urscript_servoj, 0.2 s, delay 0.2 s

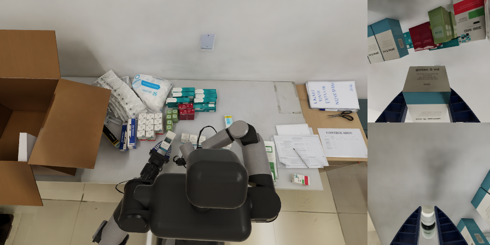R joints -92 -19 101 -108 110 -77 110, 234 -25 69, 11 -16 -98, 99 9 10, 21. L joints 30 33 -20 -114 9 -15 -83, 322 175 140, 91 -38 -16, 41 89 20, 50. Camera -16 45 1218, 41 2 -91, 3 -100 -1
servoj([-1.6001, -0.3360, 1.7548, -1.8771, 1.9148, -1.3395, 1.9181]) # right
rq_move(202) # right
servoj([0.5270, 0.5827, -0.3499, -1.9900, 0.1496, -0.2696, -1.4562]) # left
rq_move(131) # left

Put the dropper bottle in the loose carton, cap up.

servoj([-1.6397, -0.5679, 1.7085, -2.0888, 2.0499, -1.2047, 2.1281]) # right
rq_move(227) # right
rq_move(149) # left
